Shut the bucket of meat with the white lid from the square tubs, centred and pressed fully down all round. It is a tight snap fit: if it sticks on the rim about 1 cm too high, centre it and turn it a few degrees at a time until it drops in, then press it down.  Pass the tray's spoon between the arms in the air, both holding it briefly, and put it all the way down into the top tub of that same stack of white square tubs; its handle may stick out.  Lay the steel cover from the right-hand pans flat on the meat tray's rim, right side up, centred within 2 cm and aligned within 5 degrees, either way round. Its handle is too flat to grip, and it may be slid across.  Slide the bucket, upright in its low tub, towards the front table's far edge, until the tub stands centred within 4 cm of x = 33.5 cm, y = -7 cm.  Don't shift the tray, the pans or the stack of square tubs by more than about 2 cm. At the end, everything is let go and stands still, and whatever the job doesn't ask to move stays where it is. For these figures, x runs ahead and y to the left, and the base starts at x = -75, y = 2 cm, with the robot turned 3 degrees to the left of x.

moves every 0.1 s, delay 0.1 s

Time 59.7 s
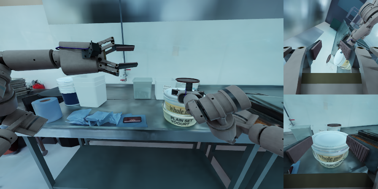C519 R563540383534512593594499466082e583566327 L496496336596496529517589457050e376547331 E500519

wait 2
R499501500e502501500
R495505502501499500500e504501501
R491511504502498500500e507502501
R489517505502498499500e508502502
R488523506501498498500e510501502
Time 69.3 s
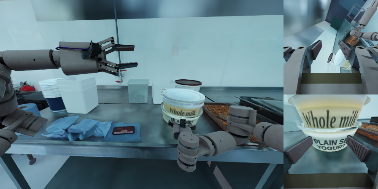C518 R565593385534516593594499466082e598570327 L496498334596496529517589457050e377549330 E500519

hold
R504495501501497500500
R508491501502494500500
R508494501502496500500
R508494501502495500500
R509492501502493500500
R507494501501496500500
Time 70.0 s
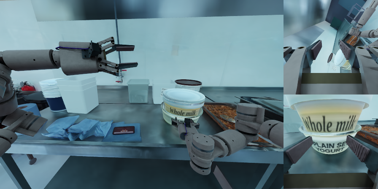C518 R569590385523513596597500477082e606567328 L496498334596496529517589457050e377549330 E500519

R507495504501497500500
R507494506502496500500
R506496505
R503499504
R500500503
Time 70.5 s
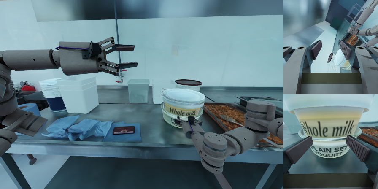C518 R571588387519511598598500481082e614565327 L496498334596496529517589457050e377549330 E500519

R500500503
R501500503
R501500502
R500500502
R500500502
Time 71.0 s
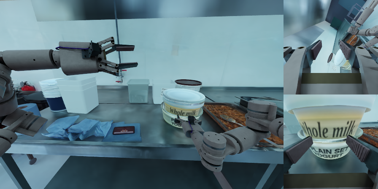C518 R571588388518511598598500482082e615565327 L496498334596496529517589457050e377549330 E500519

R501500502
R501500502
R501500503
R501500503
R501500503
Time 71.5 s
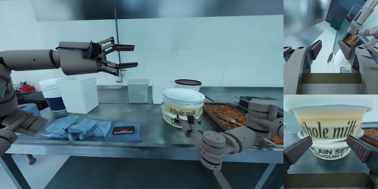C518 R571588389518511598598500482084e615565327 L496498334596496529517589457050e377549330 E500519

R501499503
R501500502
hold
hold
hold
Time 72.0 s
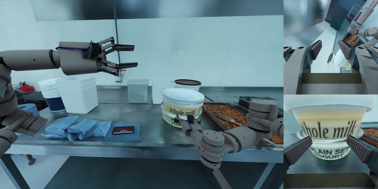C518 R571588390518511598598500482084e616564328 L496498334596496529517589457050e377549331 E500519

hold
B505500501
B510499501
B515498501
B519498501
B521497500
B522496500
B524495501
B524495501
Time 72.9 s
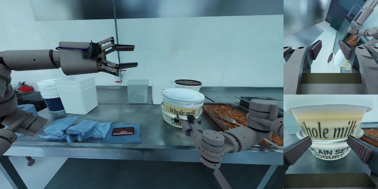C519 R568583394515511598599500485085e614560333 L494494336595496531518589457050e375545330 E500519

B522495501
B524494501
B520496501
R501498504 B521497502
R504499505e502499500 B523497503
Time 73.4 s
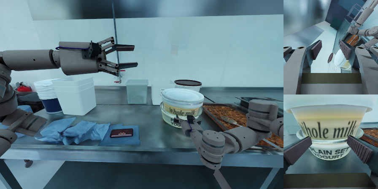C519 R568587392516511598599500484084e613563332 L494497336595496530517589457050e375548331 E500519

R502500502 B521497504
R504498504 B524496504
R503499505 B524495502
R502497512e504498500 B523495503
R502496515e505497500 B524495504
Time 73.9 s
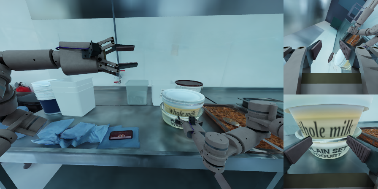C519 R571588389517512598599500483084e615564332 L496498337595496530518589457050e377549330 E500519

R505495516e506497500 B522495503
R506494514e506497500 B521495503
R512495518502503499500e509497499 B520495503
R503498504 B520495504
R503494503 B520496504
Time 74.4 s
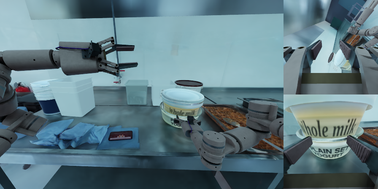C519 R569588392515512598599500485084e615564333 L496498336595496531518589457050e377549331 E500519

R502498501 B524495502
R501499501 B521496502
B520497502
B518497503
B519496505
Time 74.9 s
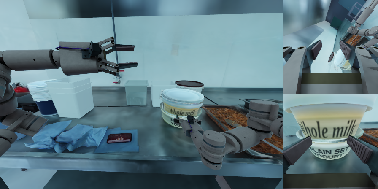C519 R571588392514511598599500486085e618564332 L498498335595496532518589457050e379549328 E500519

B521495507
B523496507
R505496504 B523496503
R500498505 B524496505
R506495509e503498500 B521496506
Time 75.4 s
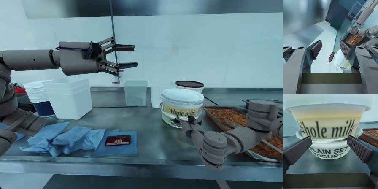C519 R567583390515512598599500485084e612559330 L493493334595496531518589457050e374544328 E500519

R502498502 B521496506
B521496504
B521495503
B520495502
B522494501
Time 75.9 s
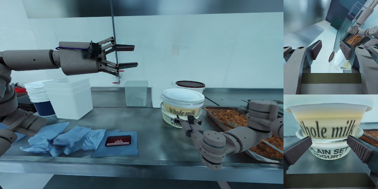C519 R567583392515511598599499485085e613559331 L493493336595496531518589457050e375544329 E500519

R499498503 B522494502
R501495509 B511497502
R503495512e505498500 B502499504
R507494513502502501500e506498500 B494500505
R503499505 B488501503
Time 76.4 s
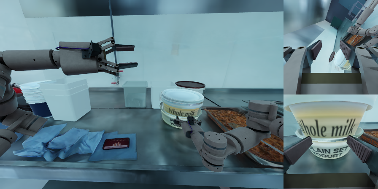C519 R570586389515512598599499485085e615562329 L496496334595496530518589457050e377547328 E500519

B483502503
B478503503
B476504502
B476504501
B483503501
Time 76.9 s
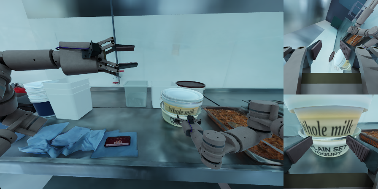C519 R568589389516512598599499484082e613565328 L493499333595496530517589457050e374550329 E500519

B489502501
B494502501
hold
hold
hold
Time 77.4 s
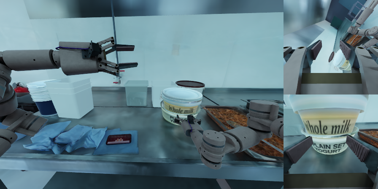C520 R571587390516512598599499484082e615561328 L496497334595496530517589457050e377548329 E500519

hold
R498498498e497497501
R492495493499499502500e491487502
R486490487498498503500e484474503
R484484481498497502500e479463501
R486480477e476456498
R493475476e475453494
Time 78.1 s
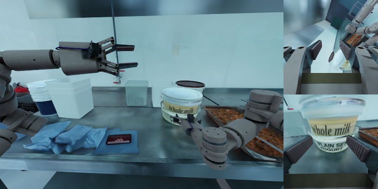C520 R566581382514515598599503485082e608549328 L496497334595496530517589457050e377548329 E500519

R499472477501500498500e478454490
R504473480502501497500e481459488
R506478484503502497500e484469489
R504485490503501498500e490482492
R501494497e497493497
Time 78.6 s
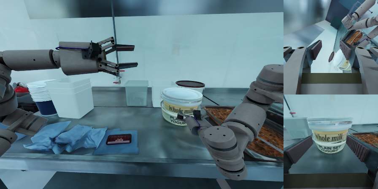C520 R568569372517511598599500483082e599530324 L496497334595496530517589457050e377548329 E500519

R500499500
R500500500500500500514
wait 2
R502500500499501499500e500499500
R508498503499503497500e504497499
R517496506499505495500e509495499
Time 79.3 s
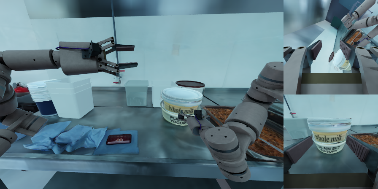C520 R569569372519511598598498481082e600528323 L496497334595496530517589457050e377548329 E500519

R526495508497507493500e515492498
R533494510496509491500e520490497
R541493511495510489500e523489496
R548493510492512489500e528487494
R554492508490514489500e531487492
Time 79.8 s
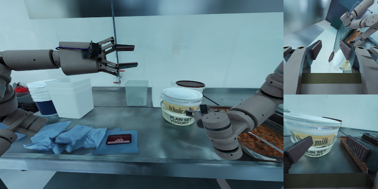C520 R589566377538516591591476466082e610523321 L496497334595496530517589457050e377548329 E500519

R558493504489514490500e533487489
R561495500487514491500e536487487
R563497497484514493500e538489484
R563500493482513496500e540490481
R562503488481512498500e541492479
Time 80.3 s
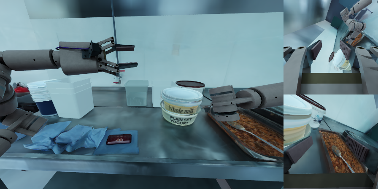C520 R622564376563532571575450456082e629517313 L496497334595496530517589457050e377548329 E500519

R559507483480511501500e540496477
R553511480480508505500e540499475
R547514479480506508500e540501472
R541517477481504510500e538505472
R534518477483501513500e537509471
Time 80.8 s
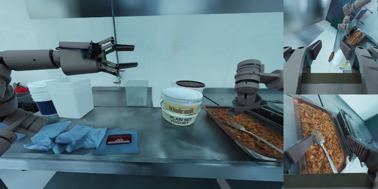C520 R649571365566561544575441470082e650517299 L496497334595496530517589457050e377548329 E500519

R527519478484499515500e535511470
R520519480487497516500e531514471
R514519482489495518500e529517471
R509517485491494518500e526518473
R504515488495493518500e522519475
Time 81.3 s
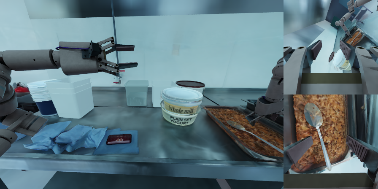C520 R659581355539587529592462490082e666524284 L496497334595496530517589457050e377548329 E500519

R501513490497492518500e520521476
R499510493499493516500e516520479
R497508495500493514500e513519482
R497505497501493513500e511518485
R498504498502495511500e509516487
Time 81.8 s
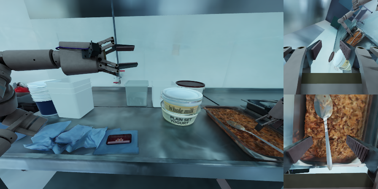C520 R658587351507595531599490506082e675533273 L496497334595496530517589457050e377548329 E500519

R498503498502496508500e506512490
R498502499501497506500e504509493
R499501500501498504500e502505496
Re501502498
hold
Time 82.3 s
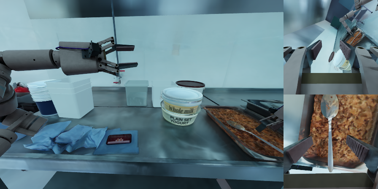C520 R657587351496594533599500511082e677538270 L496497334595496530517589457050e377548329 E500519

hold
hold
hold
R500505502500500500460
R500511504500500500460
R500510503500500500466
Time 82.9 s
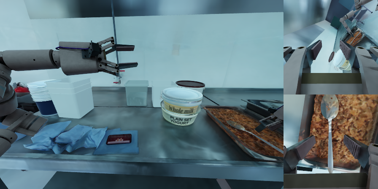C520 R657589352496594534599500511053e677539269 L496497334595496530517589457050e377548329 E500519

R500510503500500500486
R499512504
R499509503
R500510503
R500512504
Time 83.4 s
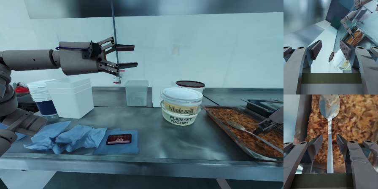C520 R657595354496594534599500511038e678539269 L496497334595496530517589457050e377548329 E500519

R500510503
R500509503
R500510503
R500509502
R500508502
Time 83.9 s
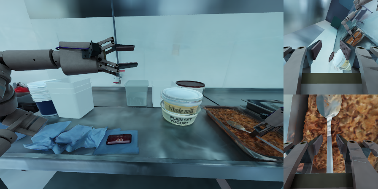C520 R657600356496594534599500511038e678539269 L496497334595496530517589457050e377548329 E500519

R500505501500501499462
R500501500500501499462
R500500500500500500475
R500500500500500500489
R500500500500500500489
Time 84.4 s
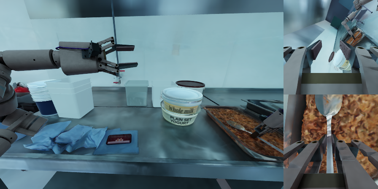C520 R657601356497594534599500510012e678539269 L496497334595496530517589457050e377548329 E500519

R500500500500500500489
R500494500
R500488500
R499492501
R499492501
R500488500
R500491500
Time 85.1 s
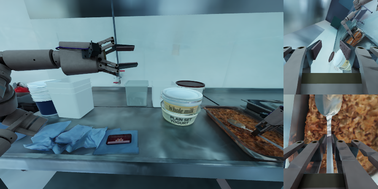C520 R656597356497594534599500510012e677538270 L496497334595496530517589457050e377548329 E500519

R500491500
R500488500
R500492501
R500491501
R500487500
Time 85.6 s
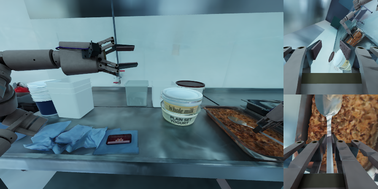C520 R656591356497594534599500510012e676536271 L496497334595496530517589457050e377548329 E500519

R499492501
R500498501
hold
hold
hold
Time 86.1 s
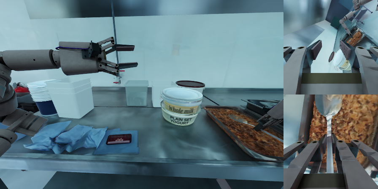C520 R656589356497594534599500510012e676535272 L496497334595496530517589457050e377548329 E500519

R498499501e499499501
R495495504501501501490e498497503
R491490510503503502490e497495504
R485486515504505503490e496492506
R480481517505506505490e494489507
R476477520506506506490e493488508
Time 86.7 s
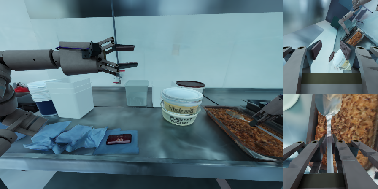C520 R650583362495592540600504503012e674532275 L496497334595496530517589457050e377548329 E500519

R471472523507507507490e491486510
R465469523507508508490e490484510
R460466523507508509490e488482510
R456464523508508511490e487482510
R451462521508508513490e486481509
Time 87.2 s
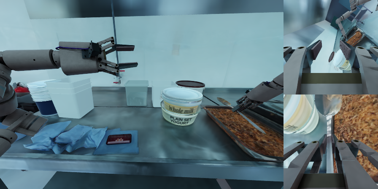C520 R633568374488585552597520490012e669524279 L496497334595496530517589457050e377548329 E500519

R447460518507508514490e483480510
R443459515506508515490e481479510
R440459511505507516490e480478509
R438459507504506517490e479479508
R436460504502506518490e478479507
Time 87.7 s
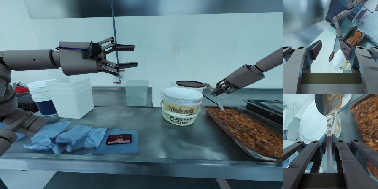C520 R598543383472570565582553477012e658512284 L496497334595496530517589457050e377548329 E500519

R435462499501505518490e476480506
R436464495501505518490e477481504
R437466492499504518490e477482503
R438469488498503517490e476483503
R441472486497502517490e477485501
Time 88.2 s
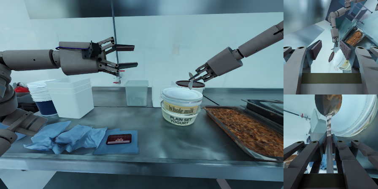C520 R563524381456558569554578469012e646502287 L496497334595496530517589457050e377548329 E500519

R444475484496501516490e478486500
R448478483496502515490e479487500
R452481482496501513490e481489499
R458484482495500512490e482490499
R463487483495500511490e484492498
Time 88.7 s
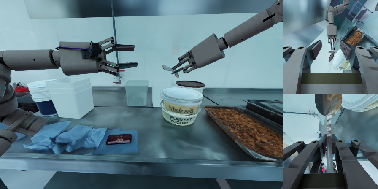C520 R535512372442548565528587460012e635495287 L496497334595496530517589457050e377548329 E500519

R469490486496500508490e487493498
R476492488497500506490e489495499
R483494491498500505490e493497499
R491497496e496498499
R497500499e498499500
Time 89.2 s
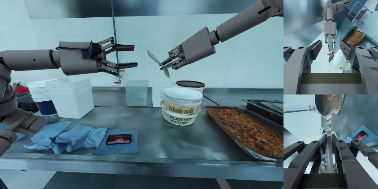C520 R523508366437545563518588456012e630493287 L496497334595496530517589457050e378548329 E500519

hold
hold
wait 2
L517498508e514496503
L550497520500499501500e540489506
L556500519500498502500e544487505
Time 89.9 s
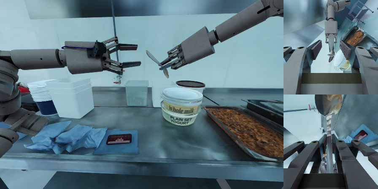C520 R523508366437545563518588456012e630493286 L506496339595496531518588457050e381547329 E500519

L528501506e522493501
L505500500
hold
hold
hold
L500500500500500500460
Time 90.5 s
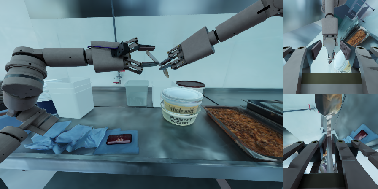C520 R523508366437545563518588456012e630493286 L514497340595498531516589457050e391544330 E500519

L500500500500500500460
L500500500500500500463
L500500500500500500480
L500500500500500500480
L500500500500500500480
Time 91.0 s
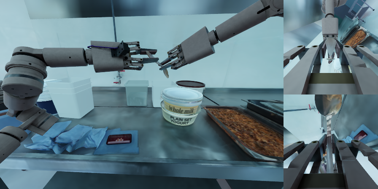C520 R523508366437545563518588456012e630493286 L514497340595498531516589457021e391544330 E500519

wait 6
R500499500500500500527
R500500500500500500527
R500500500500500500521
R500500500500500500505
hold
hold
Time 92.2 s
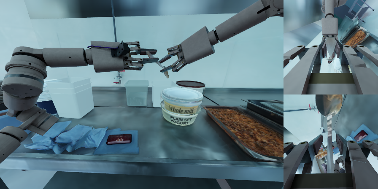C520 R523508366437545563518588456037e632493285 L514497340595498531516589457021e391544330 E500519

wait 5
R512491489e509500492
R534477469e525500477
R536475465e527501475
R517486483e513501488
R503496497
hold
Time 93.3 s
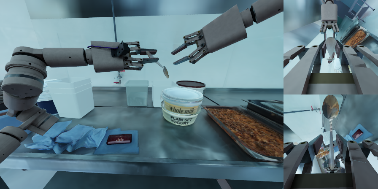C520 R534499355436544564517588456037e638493278 L514497340595498531516589457022e390544330 E500519

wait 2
L496497511499497500490e498498500
L482487540496489497490e495494499
L460474575491479493490e491489497
L433464601487469489490e489484495
L402456611485462483490e486481494
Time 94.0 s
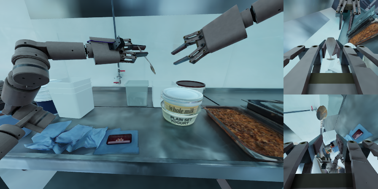C520 R534499355436544563517588456037e638493278 L496487371580495560539579454022e387540329 E500519

L371454608485459478490e483479492
L344459593485457473490e482479490
L407478545492476484490e490488494
L403483530494476483490e490489494
L346484534491463470490e486484490
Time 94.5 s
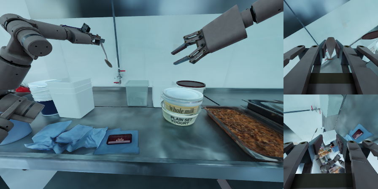C520 R534499355436544563517588456037e638493278 L431469414523494597588543482022e379531325 E500519

L336491516493462469490e483485489
L364500498495468473490e487487490
L399504489497476480490e490490492
L443504490499486488490e494495496
L481501496500495496490e497500499
